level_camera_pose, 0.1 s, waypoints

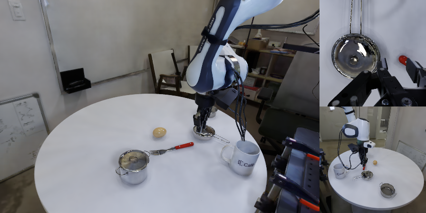R 188 430 631, 4 100 1, -58 3 -81, 35. Camera 513, 2 47 88, 100 -5 0
R547608408504600501442503419035

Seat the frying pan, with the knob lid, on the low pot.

R562605418500600501435501424035
